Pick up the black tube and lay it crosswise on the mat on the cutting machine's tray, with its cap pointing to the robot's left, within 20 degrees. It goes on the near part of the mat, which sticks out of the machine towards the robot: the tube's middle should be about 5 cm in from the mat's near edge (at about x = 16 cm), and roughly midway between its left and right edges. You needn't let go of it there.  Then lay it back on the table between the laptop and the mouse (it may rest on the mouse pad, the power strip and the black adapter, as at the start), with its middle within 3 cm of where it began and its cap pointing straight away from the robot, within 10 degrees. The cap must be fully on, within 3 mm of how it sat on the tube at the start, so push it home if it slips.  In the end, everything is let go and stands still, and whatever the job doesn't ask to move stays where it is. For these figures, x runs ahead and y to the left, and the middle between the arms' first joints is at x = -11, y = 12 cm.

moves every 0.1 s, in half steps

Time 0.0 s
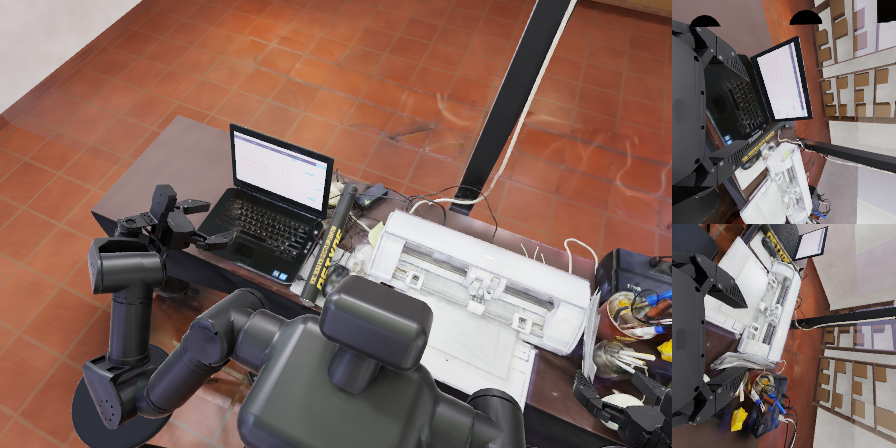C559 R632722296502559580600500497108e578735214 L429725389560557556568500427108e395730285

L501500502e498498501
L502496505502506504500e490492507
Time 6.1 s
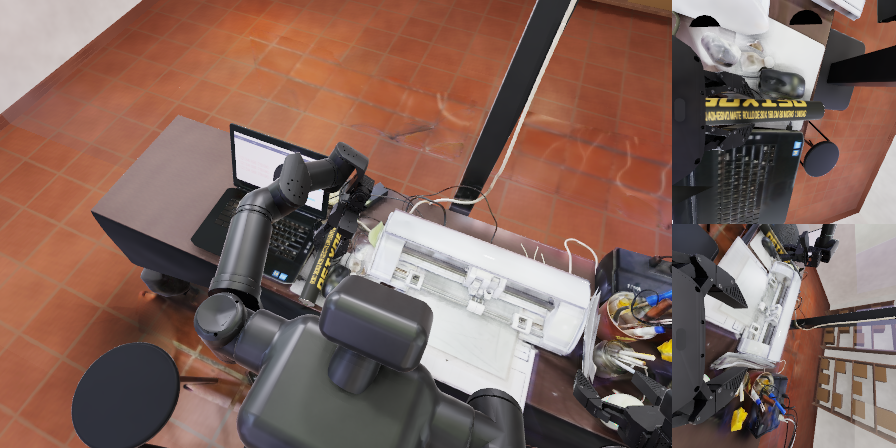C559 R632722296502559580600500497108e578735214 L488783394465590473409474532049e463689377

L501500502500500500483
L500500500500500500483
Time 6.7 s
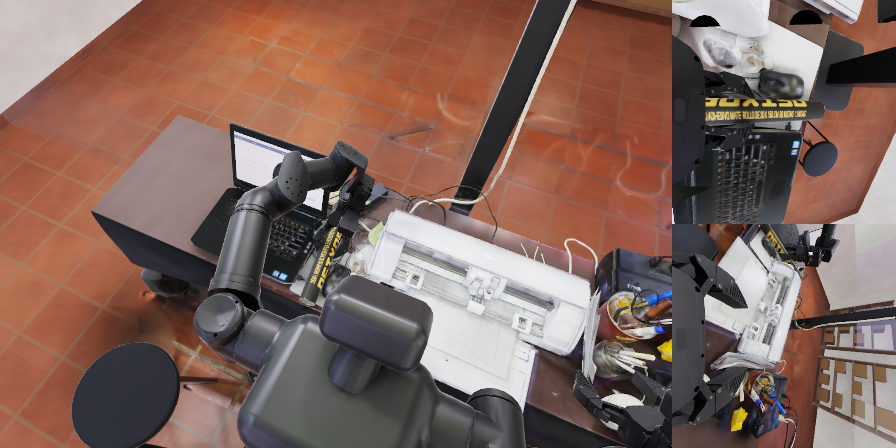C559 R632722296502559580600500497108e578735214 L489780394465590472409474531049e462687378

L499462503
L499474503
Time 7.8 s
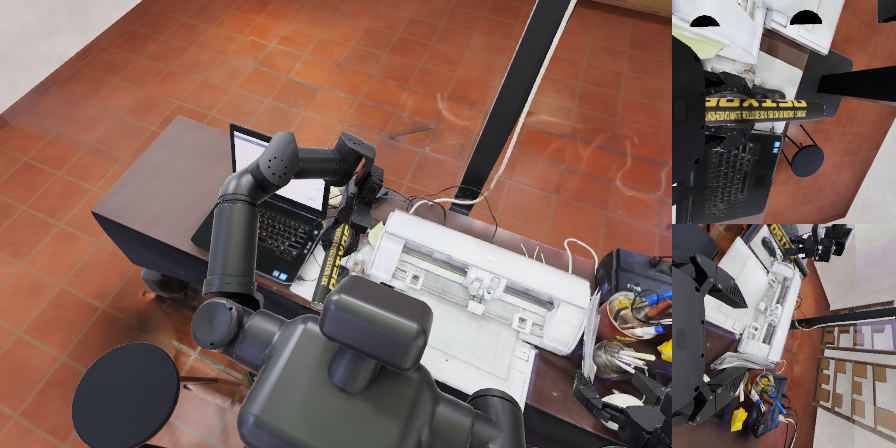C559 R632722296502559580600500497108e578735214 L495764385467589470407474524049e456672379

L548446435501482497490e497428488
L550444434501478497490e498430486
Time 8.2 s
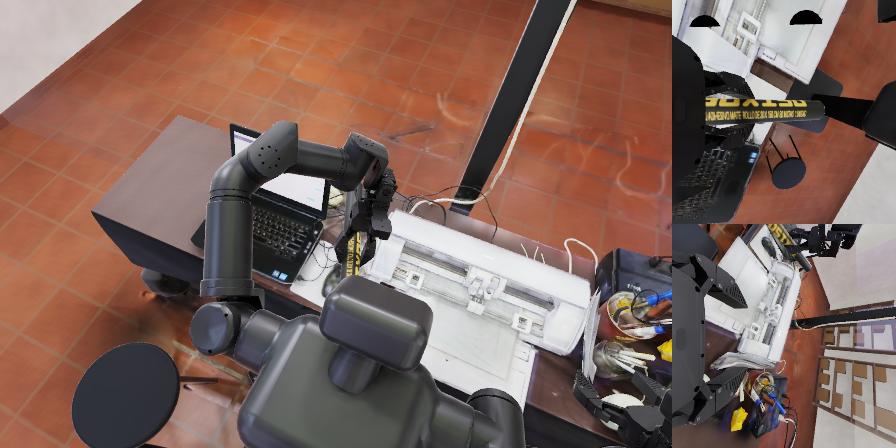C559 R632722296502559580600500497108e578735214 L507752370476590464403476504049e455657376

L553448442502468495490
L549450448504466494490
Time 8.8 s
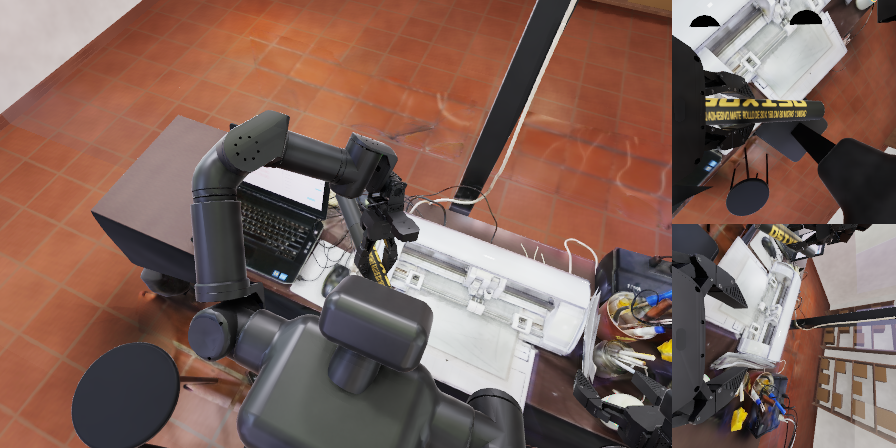C559 R632722296502559580600500497108e578735214 L522740357498592461407484466049e450643370

L535468471505464491490
L535468471503466492490
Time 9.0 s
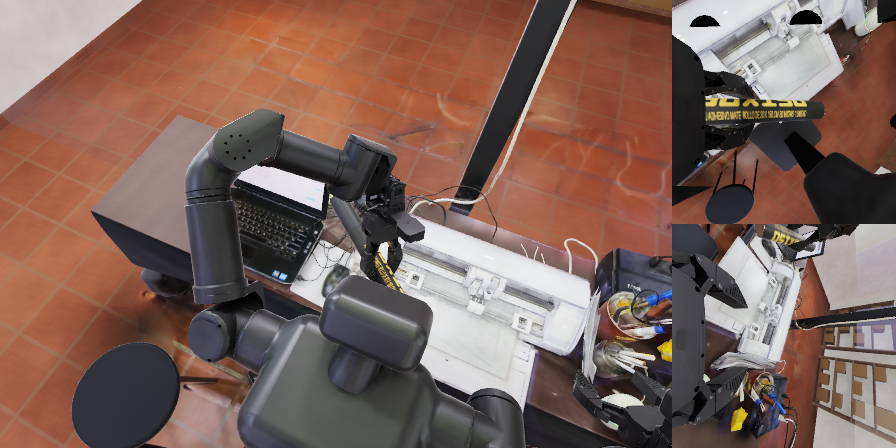C559 R632722296502559580600500497108e578735214 L526737354506592462412487454049e448640368

L535468471503466492490
L536468473503466492490
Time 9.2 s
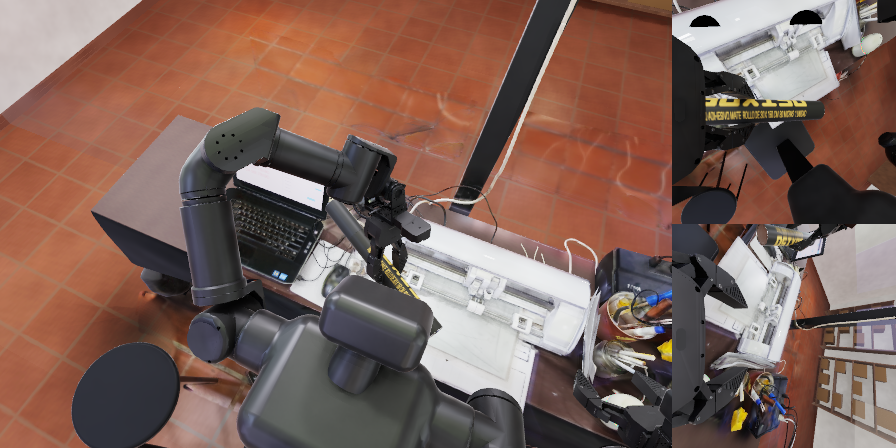C559 R632722296502559580600500497108e578735214 L530734351513592464419489442049e447637367

L535468471505466491490
L536468473505466491490
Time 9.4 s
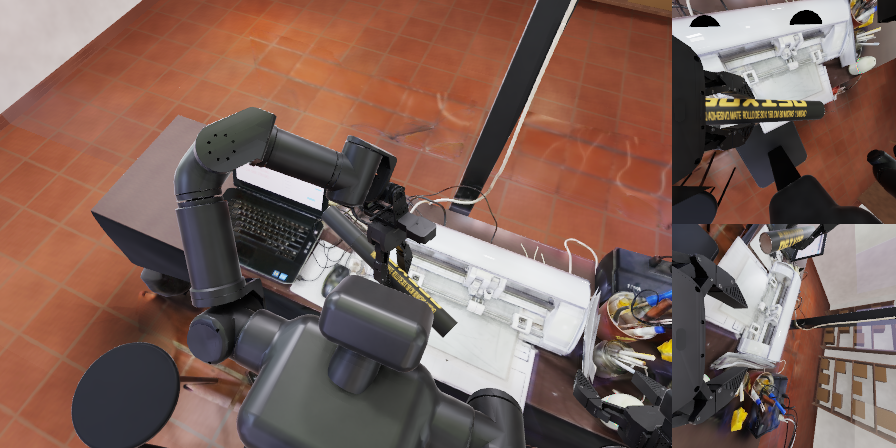C559 R632722296502559580600500497108e578735214 L534732349521592468427493432049e446634365

L535468471503466492490
L536468473503468492490
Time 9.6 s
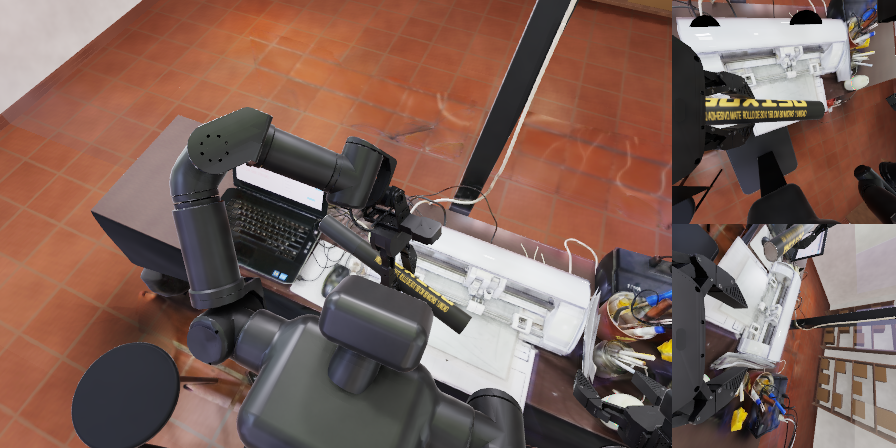C559 R632722296502559580600500497108e578735214 L537729347526592471435494424049e445632363

L529474476504474494490
L522478481505480496490
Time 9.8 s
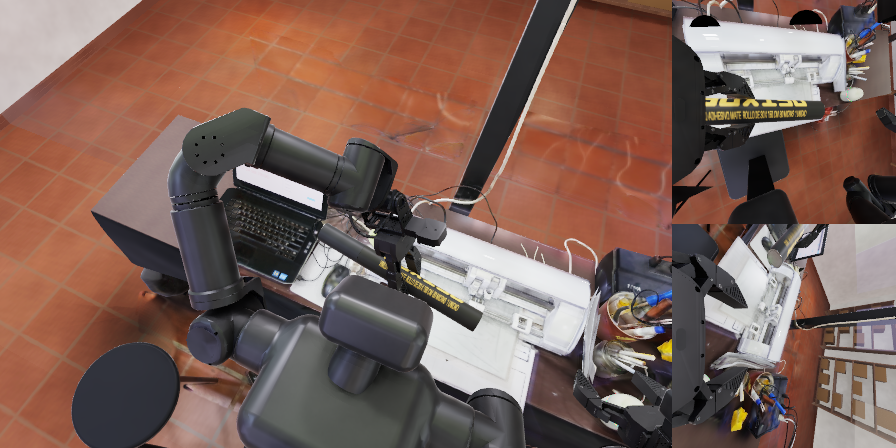C559 R632722296502559580600500497108e578735214 L540726344532592475445497417049e445630361

L511488491504490498490
L505494496
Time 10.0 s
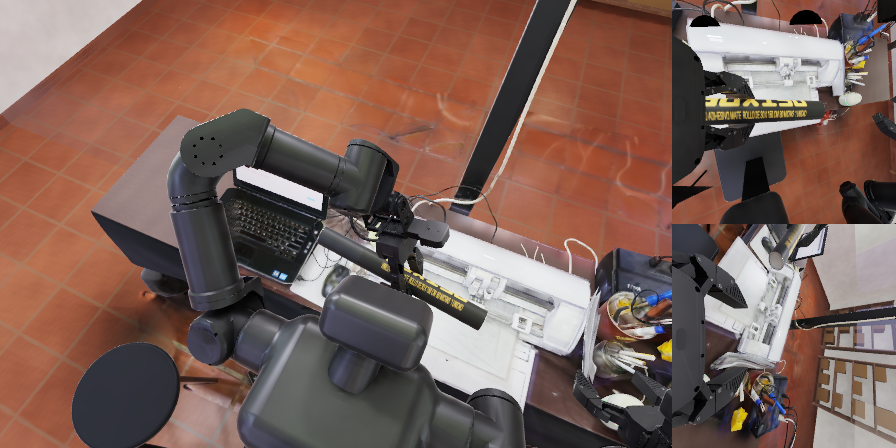C559 R632722296502559580600500497108e578735214 L541725343533592477447498415049e445628360

hold
hold
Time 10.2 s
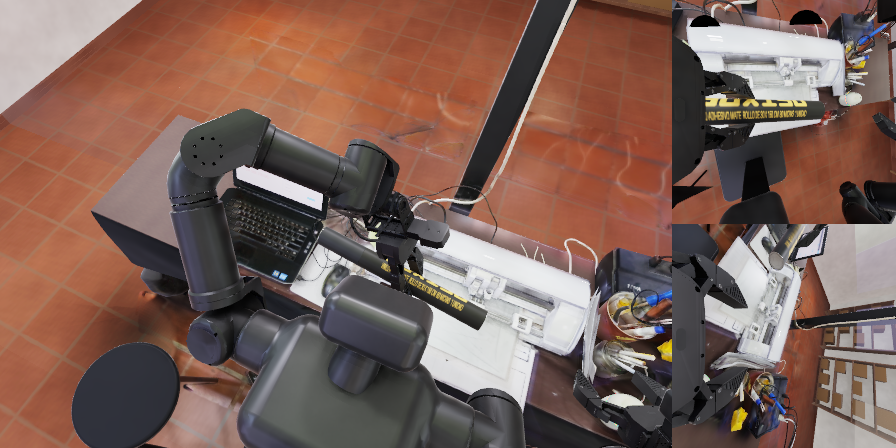C559 R632722296502559580600500497108e578735214 L541725343533592477447498415049e446628360

hold
L505504502e503504503
L517520504502498499490e519514513
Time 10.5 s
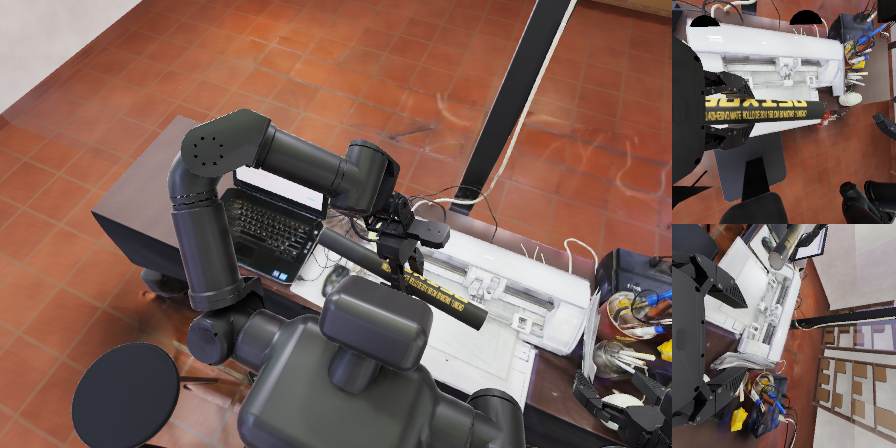C559 R632722296502559580600500497108e578735214 L542725343533592477447498415049e446628360

L531542506503498501490e540530526
L547562503503498503490e560548537
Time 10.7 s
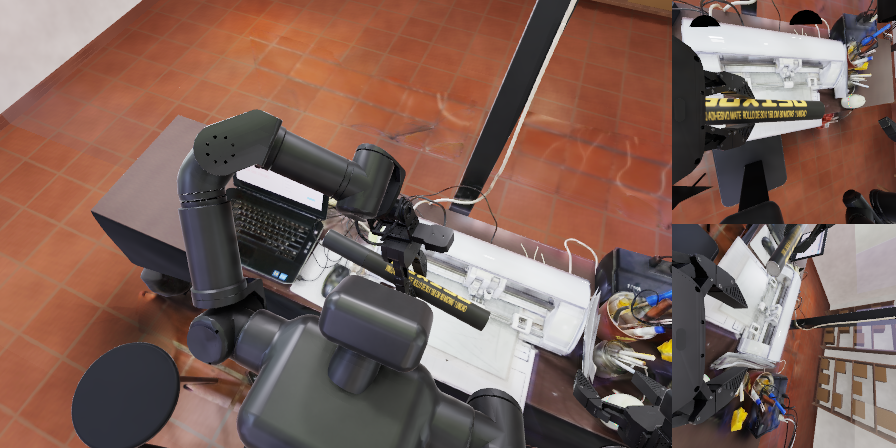C559 R632722296502559580600500497108e578735214 L544729344533592479448499415049e449631362

L560576498505496502490e575566541
L570586485e581584541
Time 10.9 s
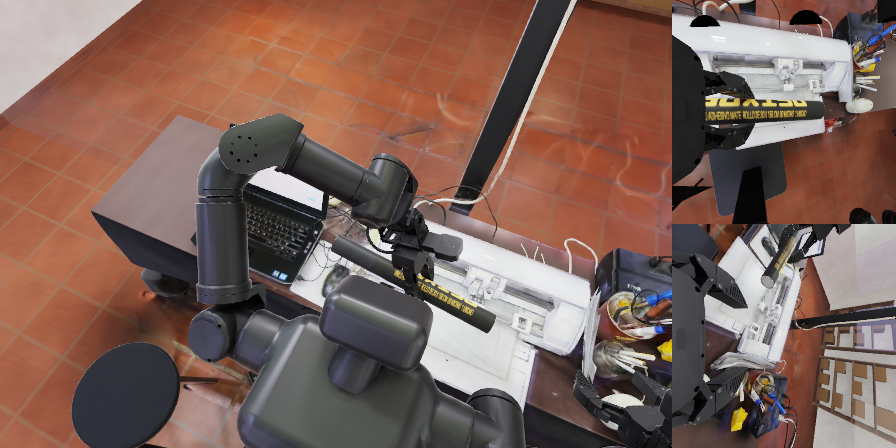C559 R632722296502559580600500497108e578735214 L552739344532593483449502414049e459639367

L576594469500496500490e587600538
L578596455499494498490e585612530
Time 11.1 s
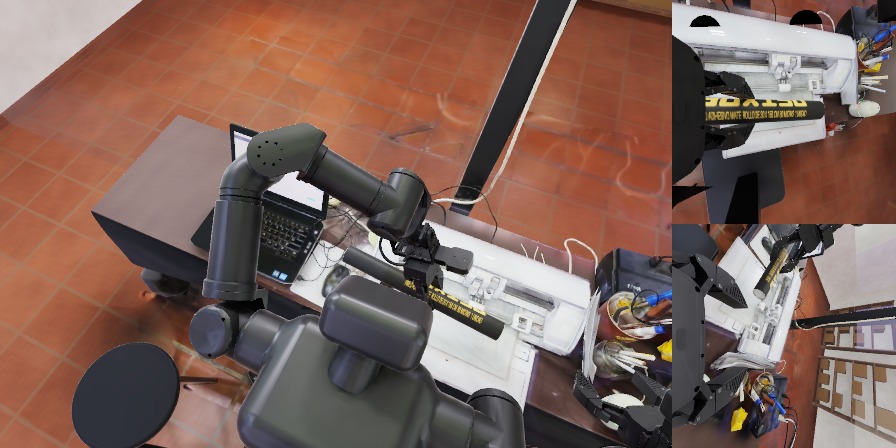C559 R632722296502559580600500497108e578735214 L560749341533593485451503413049e468649370

L576594438497496497490e581620519
L570588432494496496490e573622507
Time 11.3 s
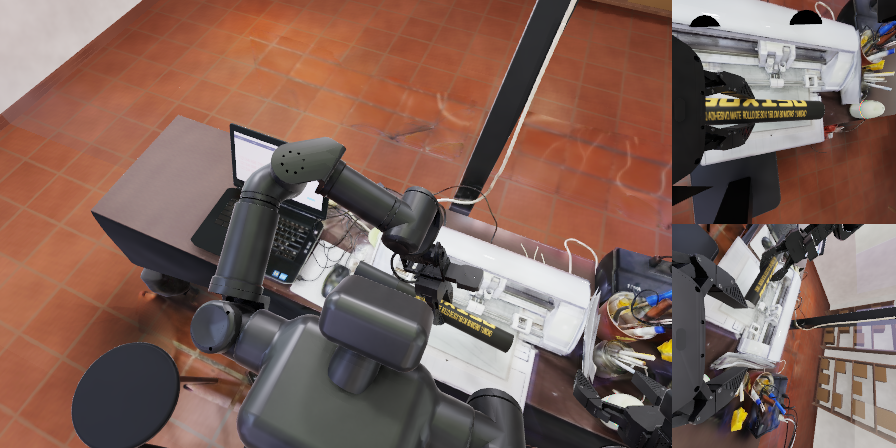C559 R632722296502559580600500497108e578735214 L566756337534593485452504413049e474658372

L564578428492494497490e564618496
L554564430492492497490e553608487
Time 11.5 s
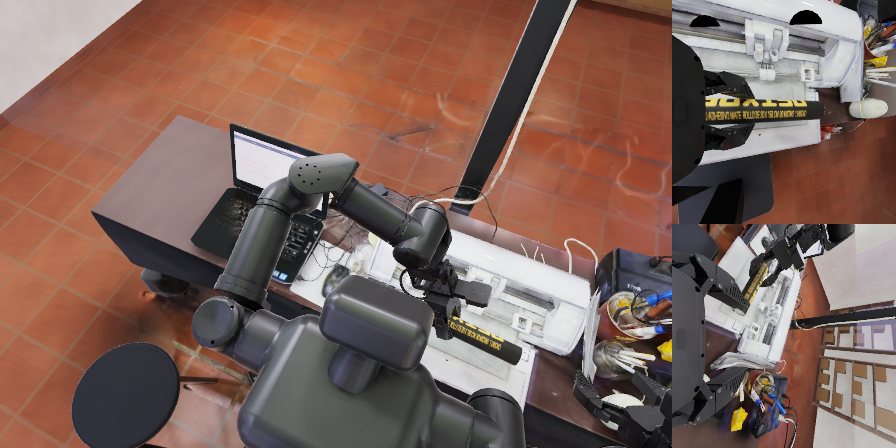C559 R632722296502559580600500497108e578735214 L572764330535592485454503411049e481670372

L543550435493492499490e541590484
L530536450493494499490e529568483
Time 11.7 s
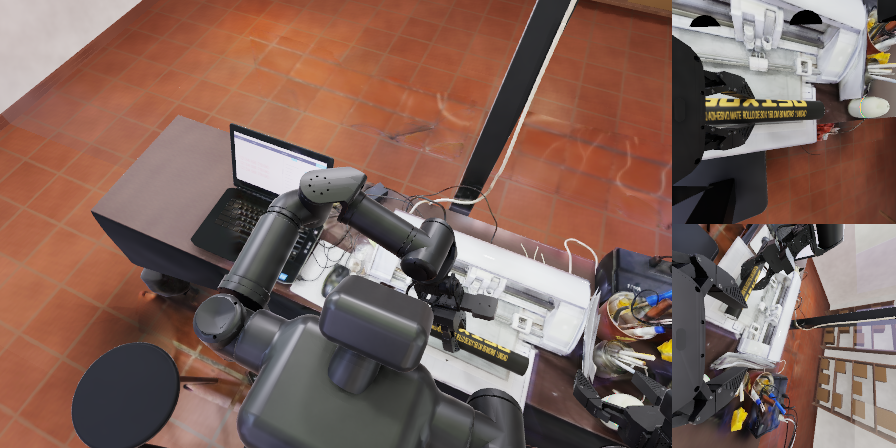C559 R632722296502559580600500497108e578735214 L577770323536592483456501410049e486680370

L519520468e517542488
L509510490e507518495
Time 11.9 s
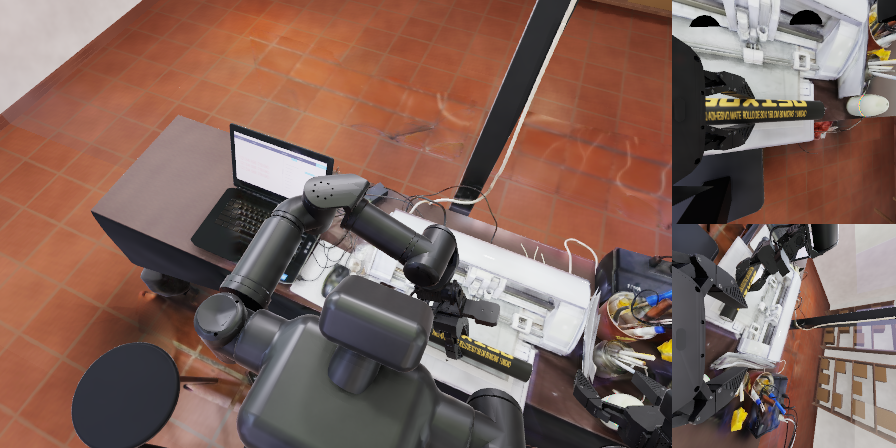C559 R632722296502559580600500497108e578735214 L578772320537591482457500410049e487684369

L505502498
hold
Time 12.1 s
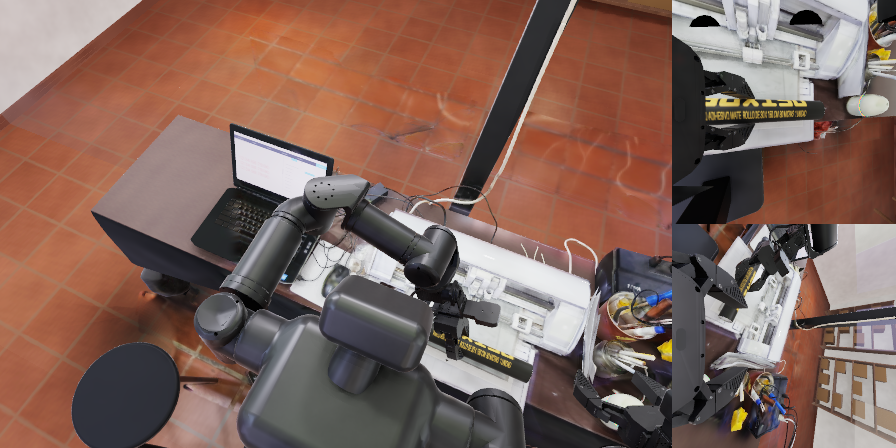C559 R632722296502559580600500497108e578735214 L579772320537591482457500410049e487684369

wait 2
L503502501
L500506500
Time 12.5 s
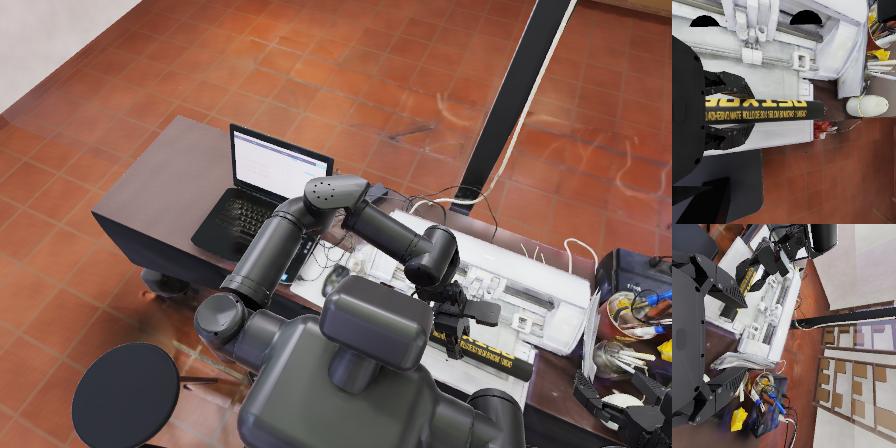C559 R632722296502559580600500497108e578735214 L579772320537591482457500410049e487684369

L500508500
L498508501
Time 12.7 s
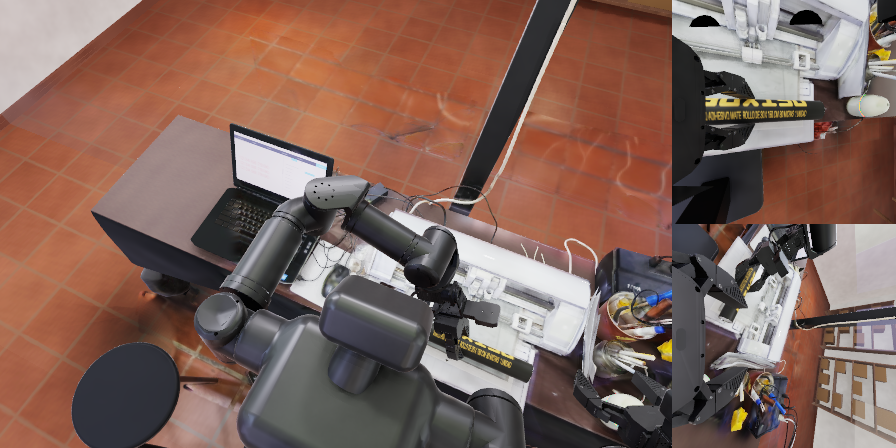C559 R632722296502559580600500497108e578735214 L579773320537591482457500410049e487685369

L500506500
L499504498e497522499
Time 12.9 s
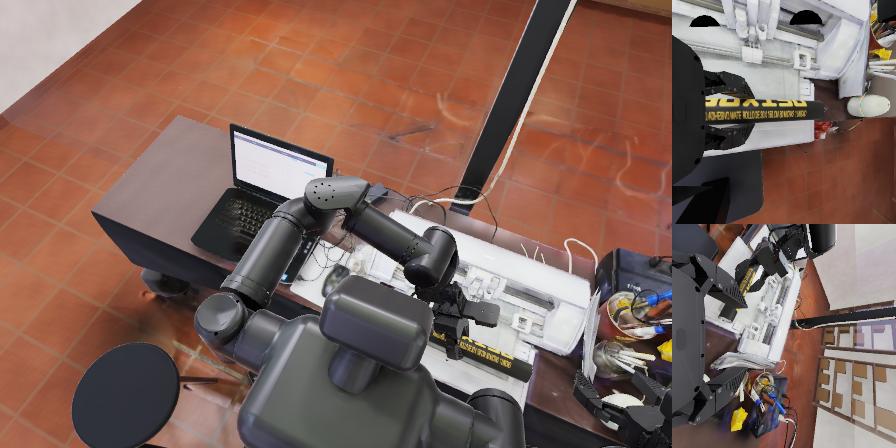C559 R632722296502559580600500497108e578735214 L579773320537591482457500410049e487685369

L500506500e497526499
L499506498
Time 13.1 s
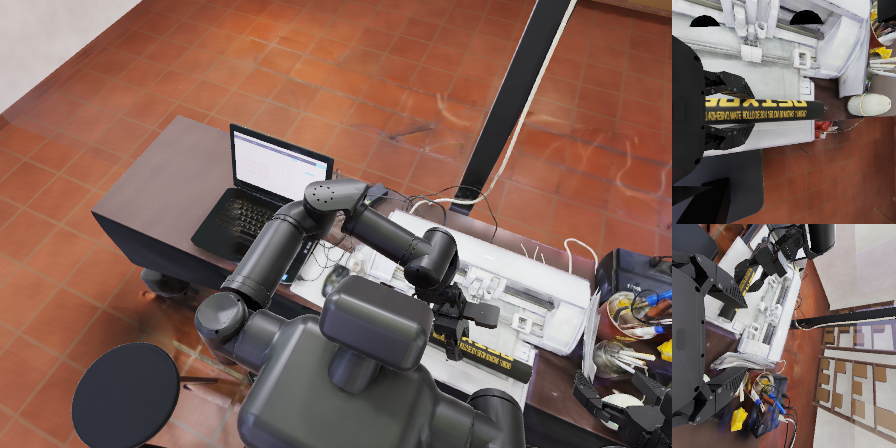C559 R632722296502559580600500497108e578735214 L579773320537591482457500410049e487688368

L499506503
L499506503
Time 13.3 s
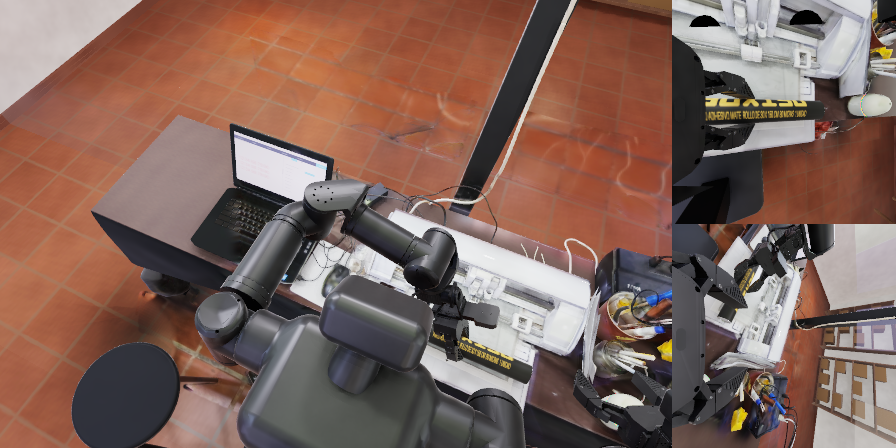C559 R632722296502559580600500497108e578735214 L579774320537591482457500410049e487688368

L499506503
L499506503
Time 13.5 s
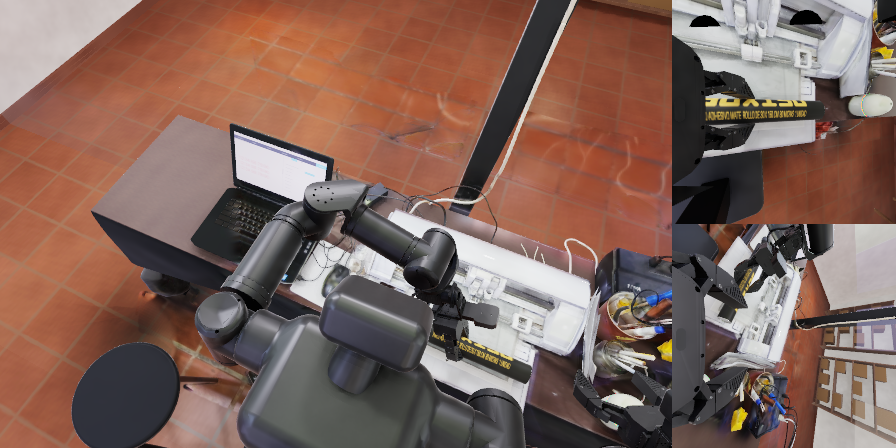C559 R632722296502559580600500497108e578735214 L579774320537591482457500410049e487689368

L500506500e499520498
L500508500e497522497
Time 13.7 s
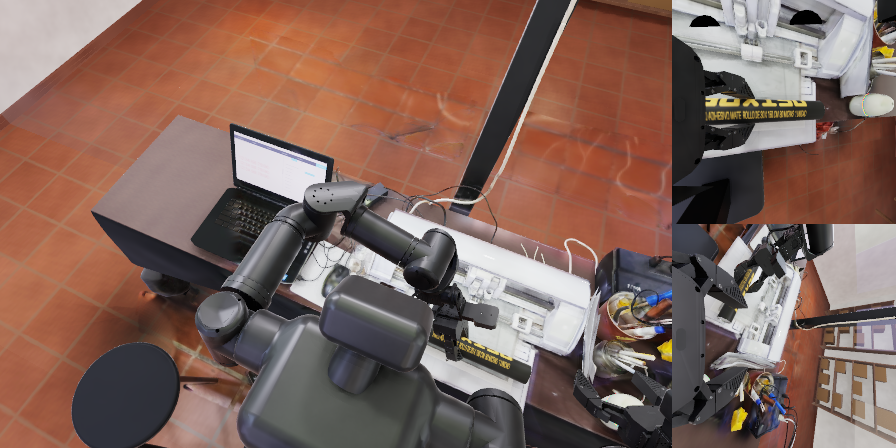C559 R632722296502559580600500497108e578735214 L579775320537591483457500410049e487690368

L499506498
L499506503
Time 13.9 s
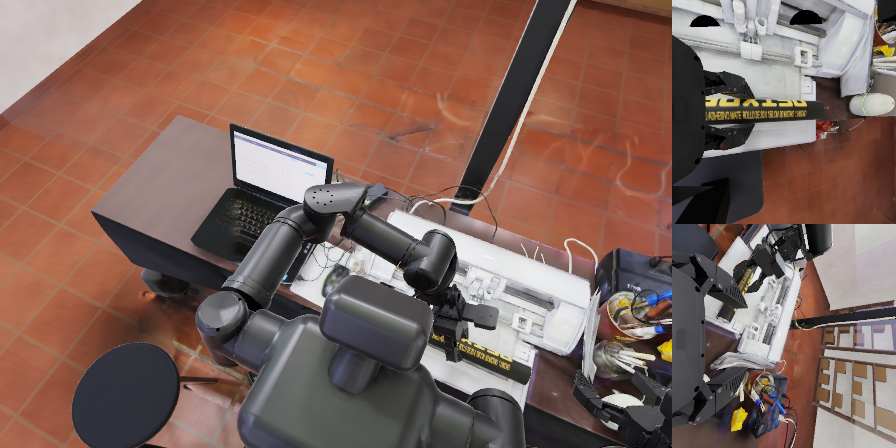C559 R632722296502559580600500497108e578735214 L579776320537591482457500410049e487691368

L500506504
L499508503
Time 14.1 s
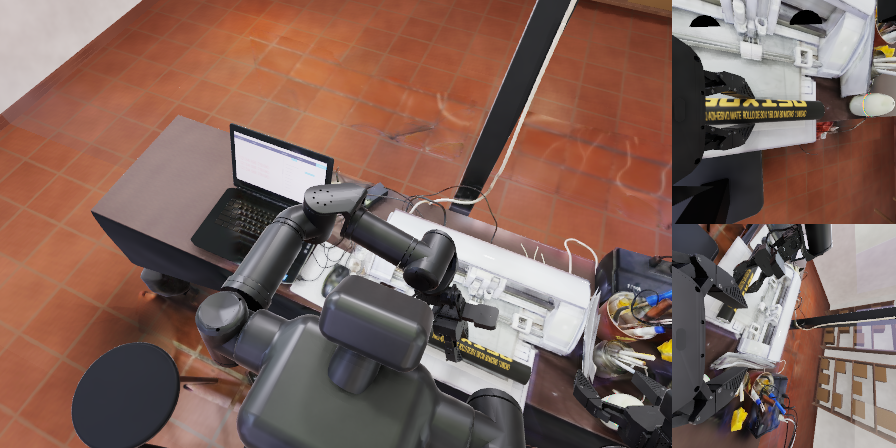C559 R632722296502559580600500497108e578735214 L579776320537591482457500410049e487692368

L499508503
L497510503
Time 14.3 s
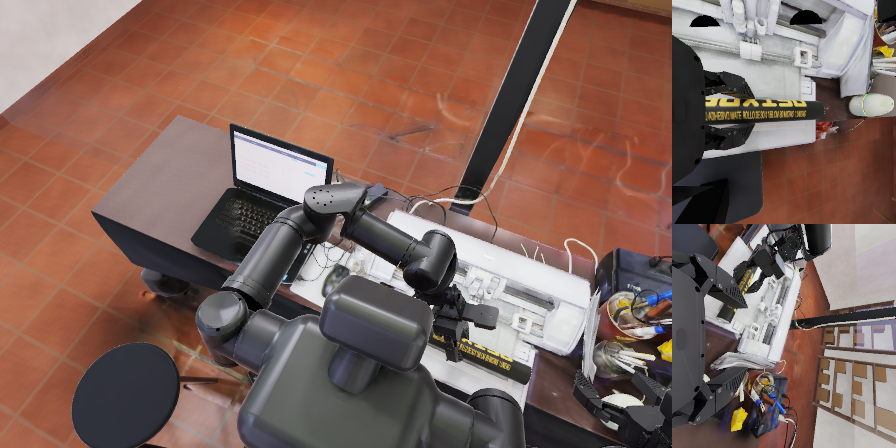C559 R632722296502559580600500497108e578735214 L579776320538591482457500410049e487692368

L500500500
hold
